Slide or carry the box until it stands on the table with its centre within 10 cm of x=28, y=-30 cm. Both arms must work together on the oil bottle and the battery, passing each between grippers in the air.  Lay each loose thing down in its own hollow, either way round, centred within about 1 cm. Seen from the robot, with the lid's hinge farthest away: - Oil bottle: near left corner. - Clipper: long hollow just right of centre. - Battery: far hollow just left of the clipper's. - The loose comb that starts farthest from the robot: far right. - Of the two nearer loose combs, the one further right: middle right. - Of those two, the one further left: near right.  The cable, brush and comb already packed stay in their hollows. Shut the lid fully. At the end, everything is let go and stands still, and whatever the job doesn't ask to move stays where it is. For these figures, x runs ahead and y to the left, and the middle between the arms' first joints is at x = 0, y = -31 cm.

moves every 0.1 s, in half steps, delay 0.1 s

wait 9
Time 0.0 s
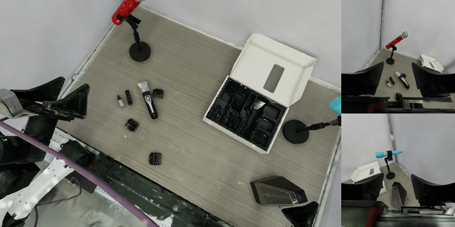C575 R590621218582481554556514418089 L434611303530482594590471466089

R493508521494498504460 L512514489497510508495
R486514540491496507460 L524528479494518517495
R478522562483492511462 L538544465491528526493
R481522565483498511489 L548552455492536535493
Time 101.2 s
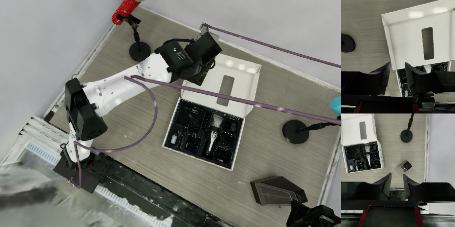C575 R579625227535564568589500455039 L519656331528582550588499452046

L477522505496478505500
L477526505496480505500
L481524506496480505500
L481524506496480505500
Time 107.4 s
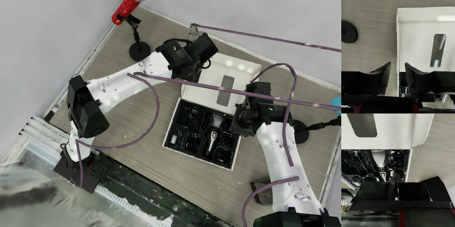C575 R557673281506598517595500468000 L514661334517584552595501468046

R492496493
R494500494
R498502495
R501502496
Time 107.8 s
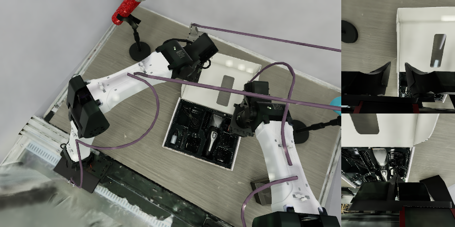C575 R556672280505599515595500469000 L514661334517584552595501468046

hold
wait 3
R491518501
R479538499
R479546499
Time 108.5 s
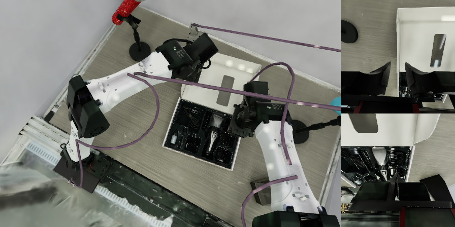C575 R555673280505599514595500468000 L514661334517584552595501468046

R483552494
R494542498
R503534503
R505526504
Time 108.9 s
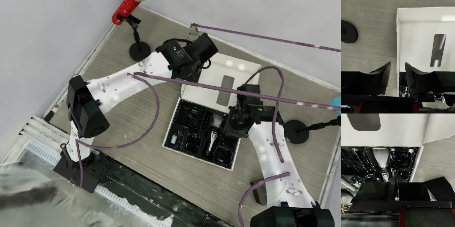C575 R553678280505599515595500469000 L514661334517584552595501468046

R508522503
R513520500
R516518502
R521514505
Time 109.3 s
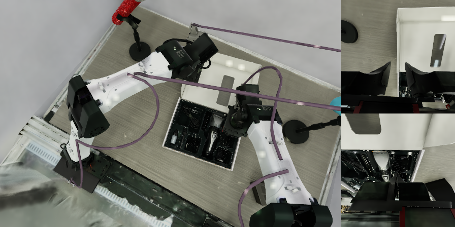C575 R553679281505599515595500469000 L514661334517584552595501468046

R522510510
R525508513
R524504517
R522508516
